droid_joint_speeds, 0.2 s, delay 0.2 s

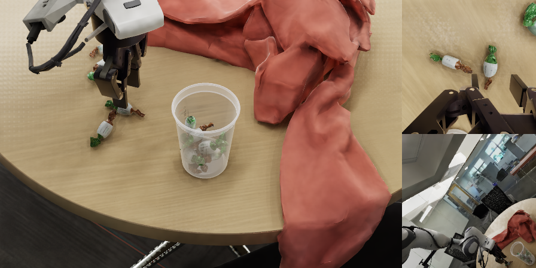R joints 44 62 -18 -102 42 157 41, 543 225 47, 0 -1 -100, 73 68 -1, 44. Camera 295 -461 768, 32 58 -75, 88 -47 1

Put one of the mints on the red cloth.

[0.01, 0.01, -0.01, 0.01, 0.01, -0.02, 0.00, 0.50]
